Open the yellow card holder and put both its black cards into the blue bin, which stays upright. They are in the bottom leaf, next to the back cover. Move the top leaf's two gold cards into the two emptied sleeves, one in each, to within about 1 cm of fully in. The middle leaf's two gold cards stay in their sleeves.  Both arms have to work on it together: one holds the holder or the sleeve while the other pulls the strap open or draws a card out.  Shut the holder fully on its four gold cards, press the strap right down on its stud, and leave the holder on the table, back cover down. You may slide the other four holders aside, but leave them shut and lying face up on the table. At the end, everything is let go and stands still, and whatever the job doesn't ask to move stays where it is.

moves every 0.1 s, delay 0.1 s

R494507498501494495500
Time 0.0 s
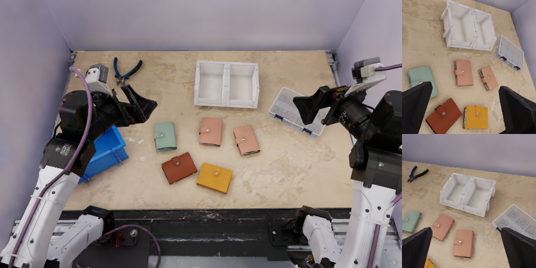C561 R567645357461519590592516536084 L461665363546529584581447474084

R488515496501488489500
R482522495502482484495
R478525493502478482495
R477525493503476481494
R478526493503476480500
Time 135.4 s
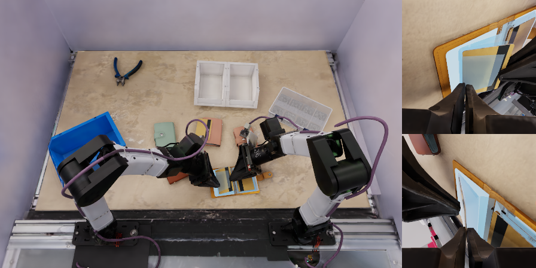C561 R524735335417555487554584506001 L515738331565575509575434510000

R499496500500499504500
R499496500500499504500 L500502501
R499496500500499504500
R500496500500500503500
R500496500 L500502500
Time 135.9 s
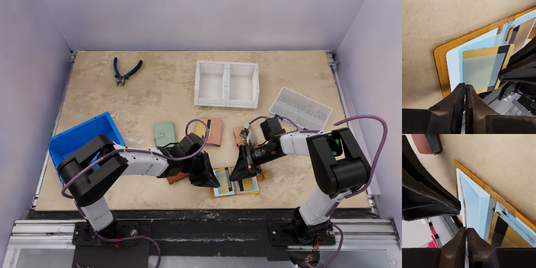C561 R524734335416553486553585506001 L515738331565575508575434510000

R500497500 L500502500
R499498500 L501502501
L501502501
L501502501
L501502501
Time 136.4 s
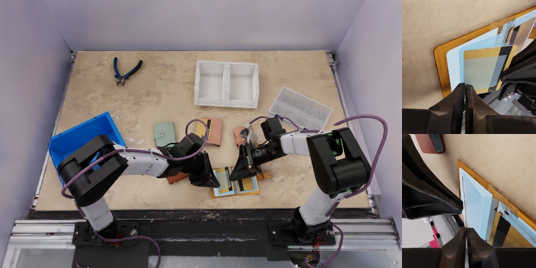C561 R524734335415551486551586506001 L515738331565575508575434510000

R511493502 L501502501
R522486503 L501502501
R531477505 L501502501
R534470506 L501502501
R531464507502496499500 L501502501
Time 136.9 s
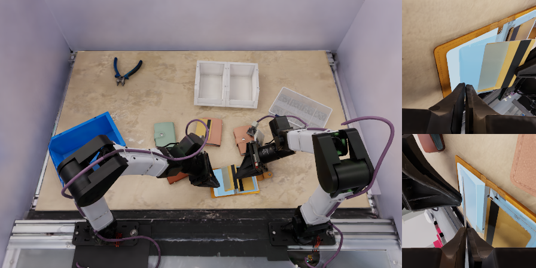C561 R530731337415551488551586504000 L515738331565575508575434510000

R528461506500495499500 L501502501
R520467502498495499500 L501502501
R518480510497496499500 L501502501
R517494517495496499500 L501502501
R518501528495497499500 L501502501
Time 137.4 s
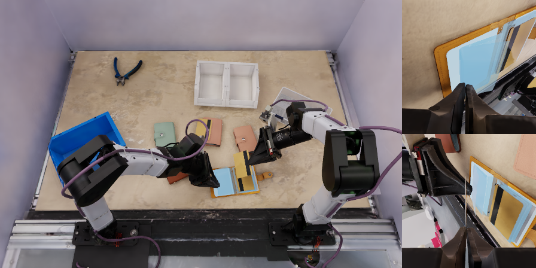C561 R539720344414550490549586509000 L515738331565575508575434510000

R519505534496497499500 L501497501
R519504534498497499500 L501493501
R519503534498497498500 L501489501
R520504534498497498500 L507481506501500503500
R520504534497497498500 L516470512503501504500
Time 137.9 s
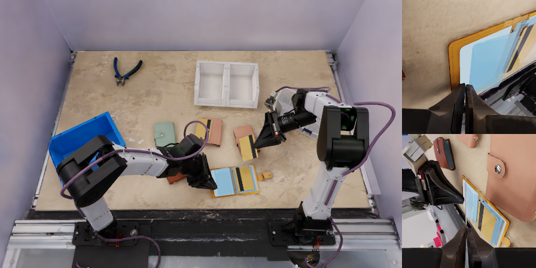C561 R545721361413548490548587508000 L513740330561579507578439513000

R520505532496497498500 L523463517503501507500
R515504518495497497500 L525464518505502502500
R510502503495497497500 L529468519504502505500
R505500492494497497500 L527477516502502510500
R504500491495497496500 L528479516502502508500
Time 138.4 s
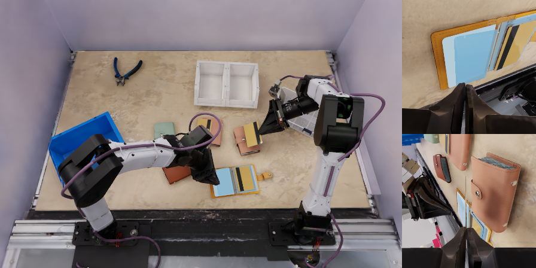C561 R549723372412547490546588508000 L515733332549587505586451514000

R504501493496497496500 L530482516503502506500
R504501494497497496500 L525488513503501506500
R504502495498497496500 L527491514503501506500
R503502497498498497500 L527490513504501502500
R502503497 L525490512504500498500
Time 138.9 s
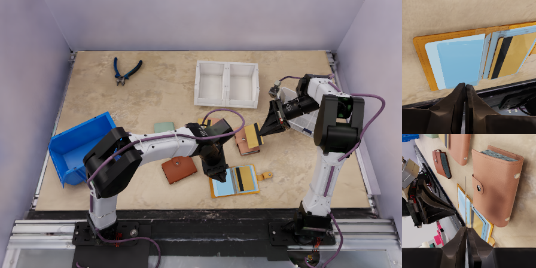C561 R550722371414549487548587507000 L520733334532595501594468513000

R501503499 L523490512504500495500
L526491513505500493500
L529491514505500491500
L531491515506500490500
L532488515506499489500
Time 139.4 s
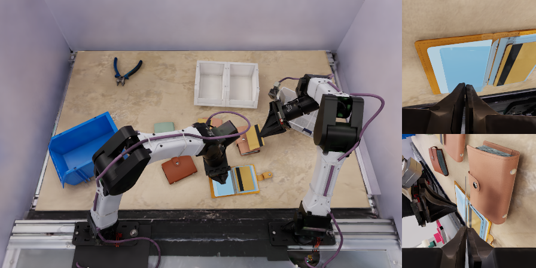C561 R551723370414550485549587506000 L520736333526597500596475512000

L532485516506499488500
L532483517506499487500
L532482517506499487500
L532482517506499487500
L531482517506499487500
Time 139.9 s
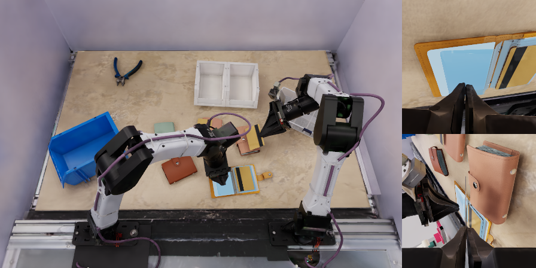C561 R551723370415550485549587506000 L520737333525597499596475512000

L529483516506499488500
L522488511505499491500
L514493506503500494500
L507498502501500497500
L503499500
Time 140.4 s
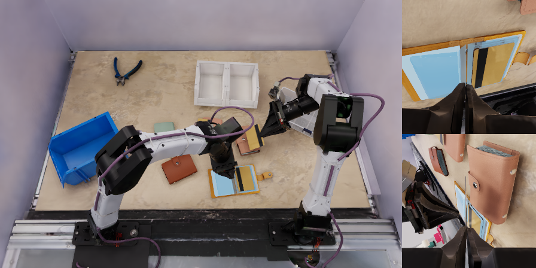C561 R551723370415550485549587506000 L527733337534594505593465512000

hold
hold
hold
R500503500
R500507500
R500511500
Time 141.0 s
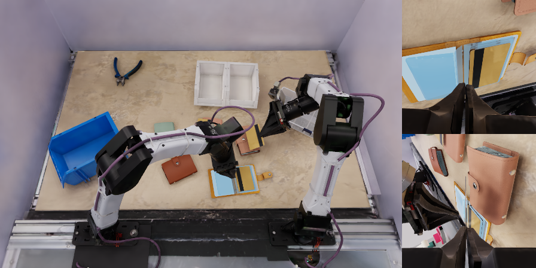C561 R551723371415550486550587507000 L528733338535593506593464512000

R500515499
R500517498
R500518496
R499512495498500501514
R498507495498500500510
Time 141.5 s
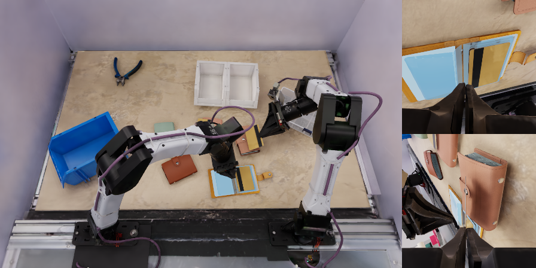C561 R551727372415550486550586508001 L528733337535593505593464512000

R496502495498500500519
R495500495498500499509
R497504495498501494508
R499508495499501489500
R501512495500500485500
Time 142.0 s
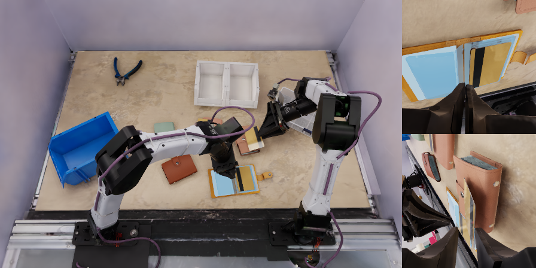C561 R551729372415551487551586507020 L528733337535594505593465512000

R504511496502500481500
R507509499504500480500
R510509499504501480500
R514504500503501482500
R518500499502501484500
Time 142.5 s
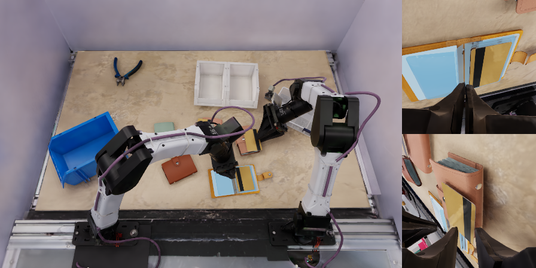C561 R551734372425565487564576509020 L528733337535594505593465512000

R521484499502501488495
R523468500502500492495
R517467500502500494500
R514473499502500496500
R508484493500499496500
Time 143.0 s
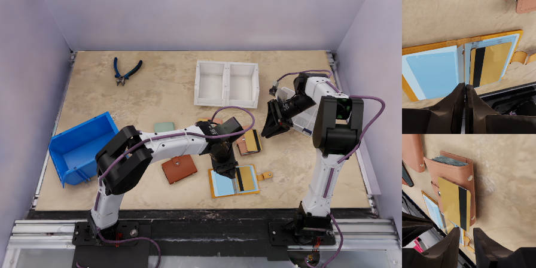C561 R556730374431572489571570509016 L528733337535594505593465512000

R505491491499499497500
R505493494500499497500
R505493495501499497500
R505493496501499497500
R504494498
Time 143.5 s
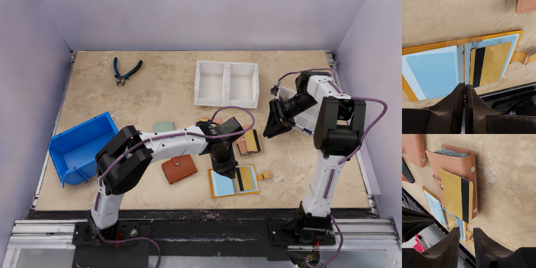C561 R557728372432573487572569509016 L528733337535594505593465512000

R502497499
R501500500
hold
hold
hold
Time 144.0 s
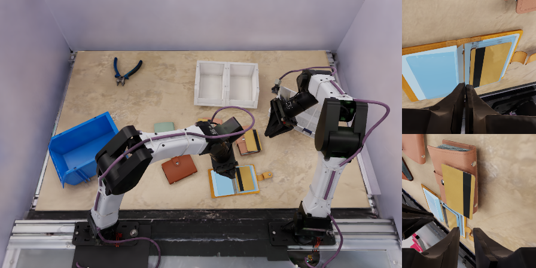C561 R558726372434574488573567510016 L528733337535594505593465512000

R494501486500500501504 L501503501
R489501472 L503506501
R487501468500501502500 L504507501
R484499467501501502505 L505507502
R481500470503501503505 L507506502
R480503471501501503500 L508504503
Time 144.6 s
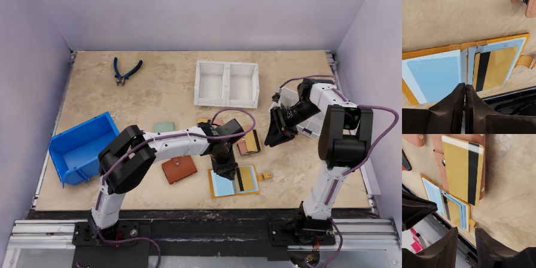C561 R556726361434574488574567509022 L527736337533594504594467512000

R479502470501501504505 L508504503
R479501474501502505505 L507503503
R480501474500502505500 L507503504
R483501482500502505500 L506501504
R483504489500502504500 L506502503
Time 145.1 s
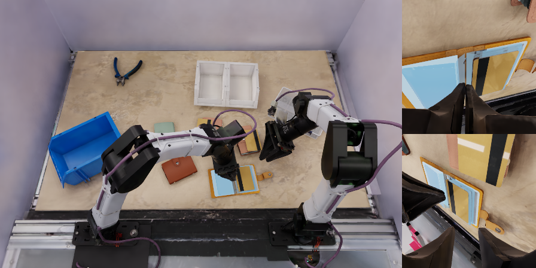C561 R551726348434574488573567510029 L529738337533594504594467511000

R483508492500502504500 L505502503
R482510491499501504500 L505502503
R484508494499501504500 L504502502
R486507498500501504500 L504502502
R487507500500502504500 L504501502
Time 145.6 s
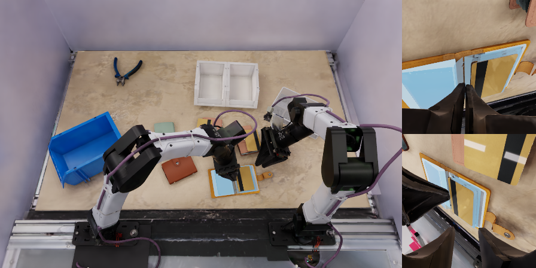C561 R548728345433574488573568510029 L529739337534594504593466511000

R487508499500501504500 L504502502
R486508498499501504500 L504502502
R486509499499501504500 L504502503
R487508498499501504500 L504502503
R489506498499501503500 L504501503
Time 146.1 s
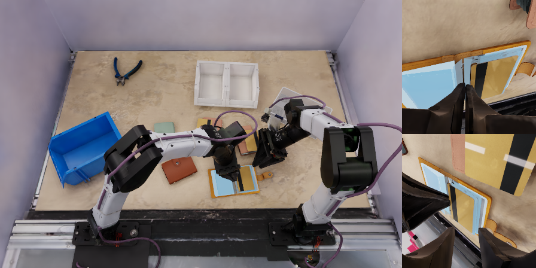C561 R546731345433574489573568511029 L530739337534594504593466511000

R491504498498501503500 L504500503
R492503498498501503500 L503499503
R493503498498501503500 L503499503
R493503498498501503500 L503499502
R493503497498501503500 L502499502
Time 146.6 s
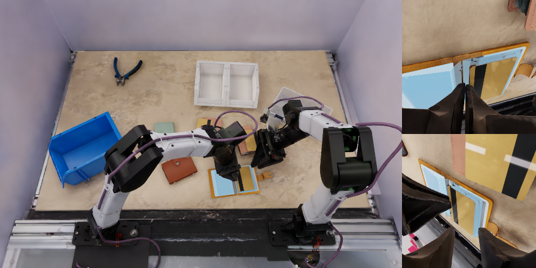C561 R545731345433573489573568510029 L530740337534594504593466511000

R495502498498500503500 L502499502
R497502498 L501500501
hold
hold
hold
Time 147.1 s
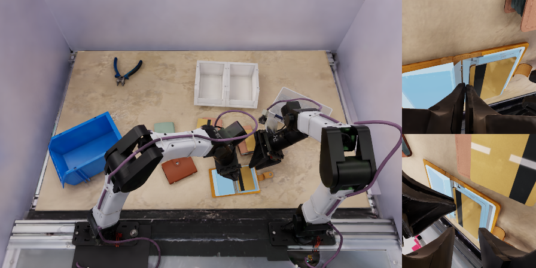C561 R543732344431571488571570509029 L531739338535594505593465512000

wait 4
L497496500500501501500
L496491501500503501500
L496487501500503501500
L497482501500503500500
L497483501500503500500
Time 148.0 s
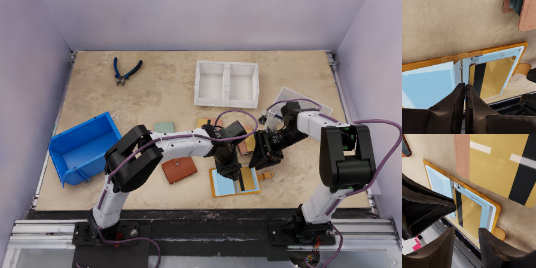C561 R543732344430571488570570509029 L531739338535594505593465512000

L496486501500503500500
L497490501500503500500
L499493501500503500500
L499493501500503500500
L500496501
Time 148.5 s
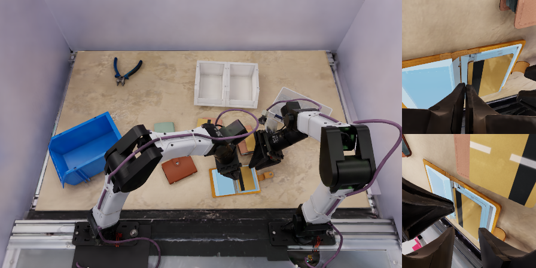C561 R543732344431571488570570509029 L531738338535594504593465511000

L500500501
L500501500
hold
hold
hold
hold
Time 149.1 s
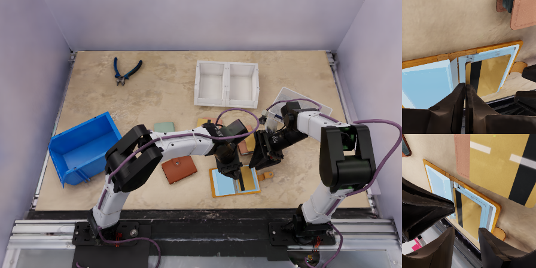C561 R543732344431571488570570509029 L532738338535594505593465511000

hold
L497500499
L497501498
L497501498
hold
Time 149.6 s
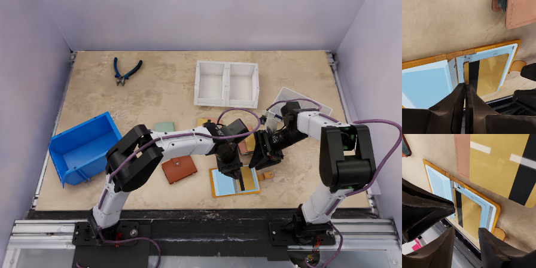C561 R543732344431571488570570509029 L532737338535594504593465509000

hold
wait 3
L501502501
L501503501
L502504501
L502504501
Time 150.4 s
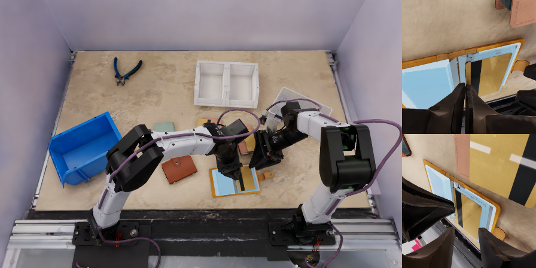C561 R543732344431571488570570509029 L531738338534594503594466509000

L503504501
L504505502
L504504502
L504503502
L503503502
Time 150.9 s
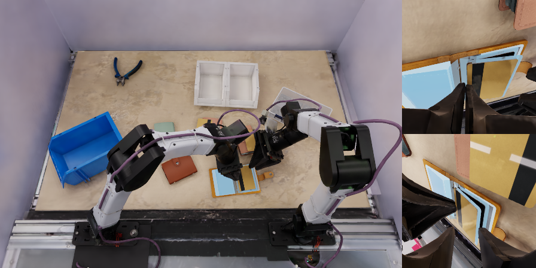C561 R543732344431571488570570509029 L531739337534594502594466509000

L503503503
L503503503
L503503503
L503503502
L503503502
L503502502
L502502503
L502502503
L503503503
L503505502
L503505502
L503504503
L503504503
L503504503
L502504503
L502504503
L502504503
L502504503
R500502500500501499500 L502504503
R499505500500502499500 L502504503
R498507499500503499500 L502504503
R498509497499504500500 L502504503
R497510494498503500500 L502504503
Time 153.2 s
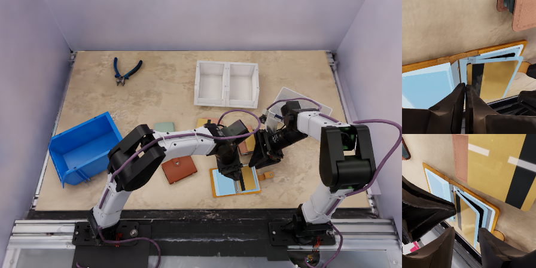C561 R543733346431572490571570510029 L532739337534594502594466509000

R496509493498502500500 L502504503
R494508494 L502504503
R494508493 L502504503
R495507492497501500500 L502504503
R497505492497502500500 L502504503
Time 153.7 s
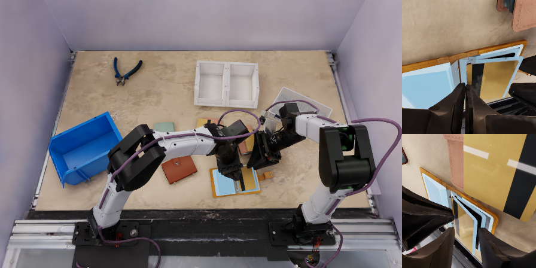C561 R542735346431572492571570510029 L532739337534594502593466509000

R498504492497501500500 L502504503
R498504492497501500500 L502504503
R497504492497501500500 L502504503
R497504492497501500500 L502504503
R497503492497501500500 L502504503
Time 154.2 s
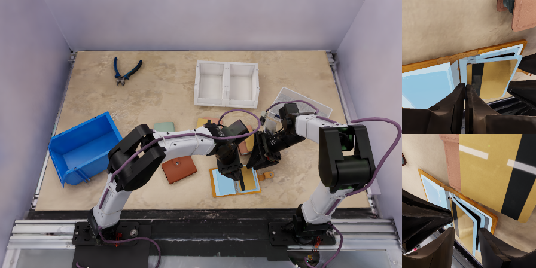C561 R542736346431572492572569509029 L532739337534594502593465509000

R497501493497500501500 L502505503
R497498494 L501505503
R497497494497499502500 L501505503
R497497494497499502500 L501505503
R500494494497499501500 L501505503
R503491495497500501500 L501505503
R506488495497499501500 L500505503
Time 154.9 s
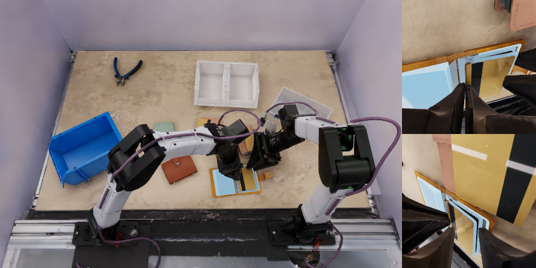C561 R542737346432573493572569508029 L532739338535594502593465509000

R508485495497499501500 L500505503
R508485497 L500505503
R508484506503500502500 L500505503
R508483511505500502500 L500505502
R509482513506500502500 L500505503
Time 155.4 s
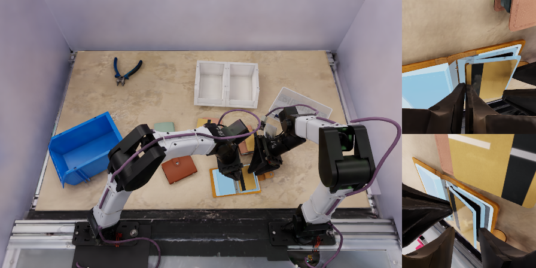C561 R543735341432572486572569504029 L532739338535594502593465509000

R507483513507500502500 L499506503
R506486513507500502500 L499508502
R505488512507500502500 L499509502
R505489512506500501500 L498510502
R504490513506500501500 L498510502
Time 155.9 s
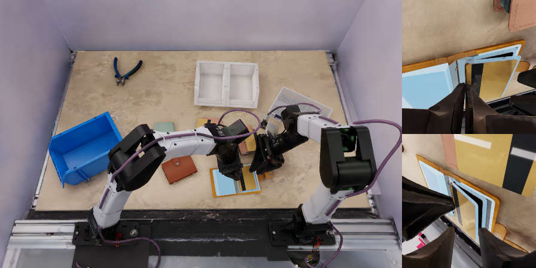C561 R544733341432572486572569504029 L532739338535594502593465508000

R504490513507501501500 L497510502
R504491512507501501500 L497510502
R503494507504500501500 L496510501
R501498504 L496510501
L496510501
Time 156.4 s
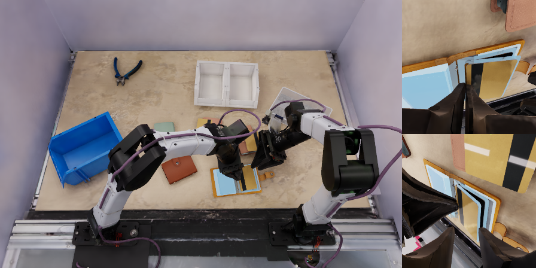C561 R545730344431572491572569507029 L533739338536593502593464508000

R499503498 L496510501
R499503497 L496510501
R500503498 L496510501
R500503498 L496510501
R500503498 L496510501
R500502498 L496510501
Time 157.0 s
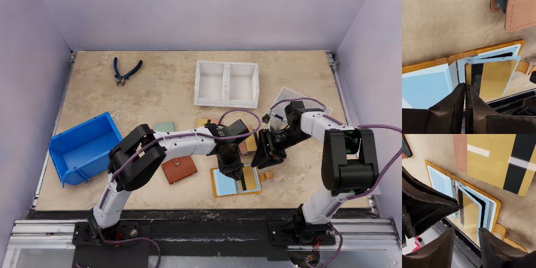C561 R545730345431572491571570508029 L533739338536593502593464508000

L496510501
L496510501
L496510501
L494510501
L493511501
L491512500
L490513499
L490512499
L490512499
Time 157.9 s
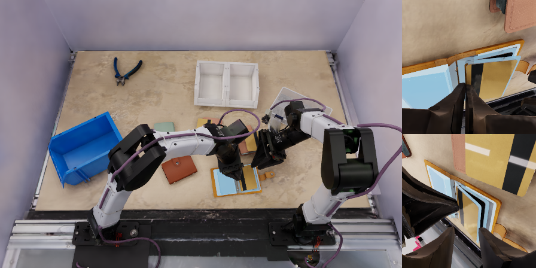C561 R545731344431572490571570508029 L533739338537593502592463509000

L490512499502499503500
L490512499502499503500
L490512499502499503500
L489512500501499503500
L489512500501499503500
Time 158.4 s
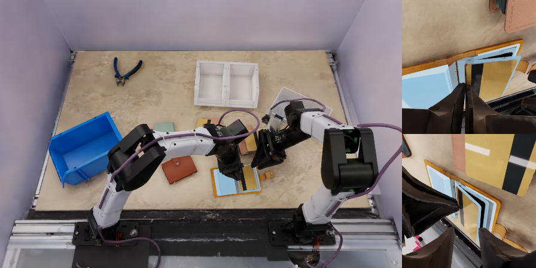C561 R545731344431572490571570507029 L533739338538592502592462508000

L489512499501499503500
L490512498502499504500
L490512498502499504500
L489512499502499504500
R498503500 L489512500502499504500
R497505500 L489512500502499504500
R497506500 L489512500502499504500
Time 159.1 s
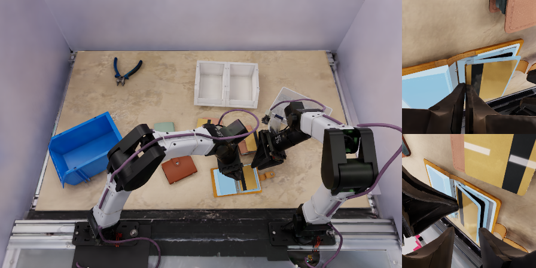C561 R545731344431572490571570507029 L533739338538592501592462509000

R497508503 L489512500502499504500
R496509503 L489512500502499504500
R496509504 L489512500502499504500
R496506504 L489512500502499504500
R497504505 L489512500502499504500
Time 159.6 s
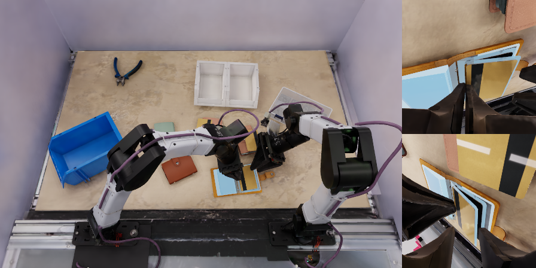C561 R545733343431572490571570506029 L533739338538592501592462509000

R498503504 L489512500502499504500
R498502503 L489512500502499504500
R498502503 L489512500502499504500
R499502502 L489512500502499504500
R499502502 L489512500502499504500
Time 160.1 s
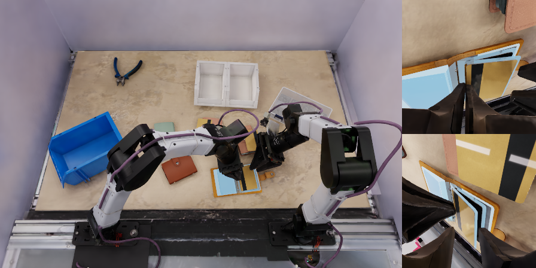C561 R544734343431572490571570506029 L533739338538592501592462509000

L489512500502499504500
L489512500502499504500
L489512500502499504500
L489512500502499504500
L489512500502499504500
R499500499 L489512500502499504500
R498501499 L489512500502499504500
R497502499 L489512500502499504500
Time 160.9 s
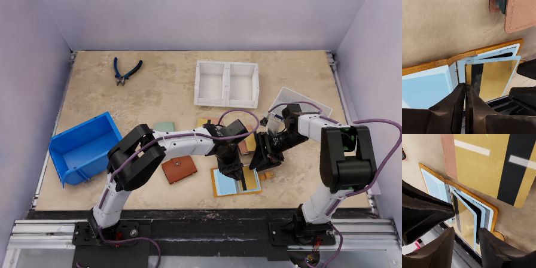C561 R544734344431572490571570507029 L533739338538592501592462509000

R497503500 L489512500502499504500
R498503500 L489512500502499504500
R499502501 L489512500502499504500
R498499500 L489512500502499504500
R497496500 L489512500502499504500
R496493500 L489512500502499504500
R495490500 L489512500502499504500
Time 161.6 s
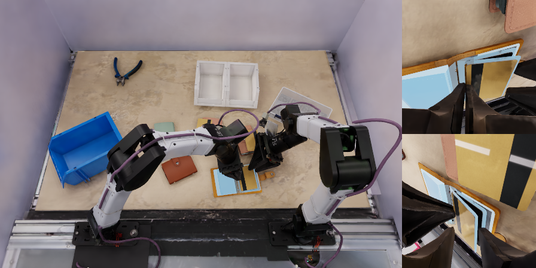C561 R543735344431572490572570506029 L533739338538592501592462509000

R493487500 L489512500502499504500
R492484501 L489512500502499504500
R490481501 L489512500502499504500
R488478501 L489512500502499504500
R488478501501501503500 L489512500502499504500
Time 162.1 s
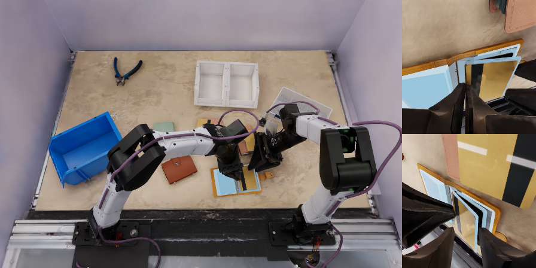C561 R543734343433574490573568507030 L533739338538592501592462509000

R489480501501501504500 L489512500502499504500
R490483501501501504500 L489512500502499504500
R491485501500501504500 L489512500502499504500
R491486501500500504500 L489512500502499504500
R491486501501500504500 L489512500502499504500
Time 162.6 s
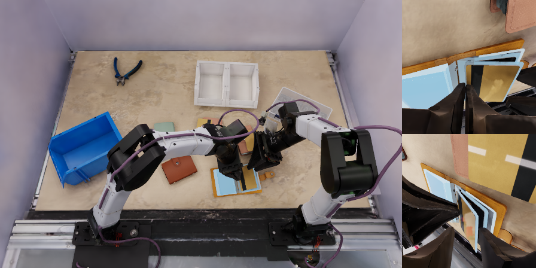C561 R542733343434574491574567507030 L533739338538592501592462509000

R491486501501500504500 L489512500502499504500
R491486501501500505500 L490512500502499504500
R494489501501500505500 L489512500502499504500
R498492501501500504500 L489512500502499504500
R498493501501500504500 L489512500502499504500
R501494501501500505500 L489512500502499504500
R503495501501500505500 L490512500502499504500
R504496501501500504500 L489512500502499504500
R506496501500499503500 L490512500502499504500
R509496501 L489512500502499504500
R510495501 L489512500502499504500
